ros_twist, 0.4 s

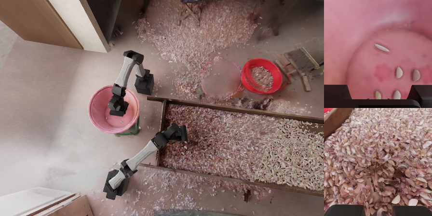R 399 -13 380, 73 24 -64, 31 -95 0, 7. L -60 112 300, 4 -39 -92, -100 -7 -1, 32. Camera 299 -158 1476, -6 28 -96, 98 22 0

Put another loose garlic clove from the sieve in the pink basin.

right_twist: {linear: {x: -0.090, y: -0.125, z: 0.069}, angular: {x: 0.02, y: -0.05, z: 0.12}}
right_gripper: {position: 0.002}
left_twist: {linear: {x: 0.060, y: 0.011, z: 0.168}, angular: {x: -0.08, y: -0.06, z: 0.16}}
left_gripper: {position: 0.032}
